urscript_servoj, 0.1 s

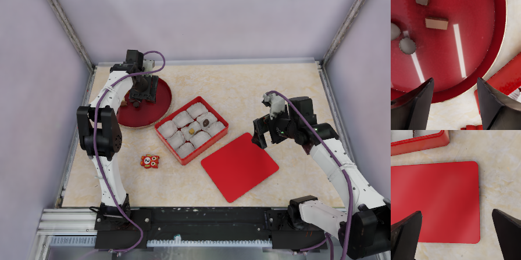R joints 13 62 51 -37 -19 -10, 265 -197 167, 53 46 -71, 54 -83 -14, 88. L joints -6 119 103 -49 4 3, 469 248 105, 40 -12 -91, -18 -98 5, 55. Camera -158 16 959, 49 3 -87, 1 -100 -3
servoj([0.2196, 1.0800, 0.8883, -0.6430, -0.3302, -0.1711]) # right
rq_move(3) # right
servoj([-0.1126, 2.0699, 1.8016, -0.8619, 0.0695, 0.0521]) # left
rq_move(97) # left

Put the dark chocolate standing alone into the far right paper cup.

rq_move(1) # right
servoj([-0.0359, 2.1463, 1.9052, -0.9278, 0.0205, 0.0227]) # left
rq_move(80) # left
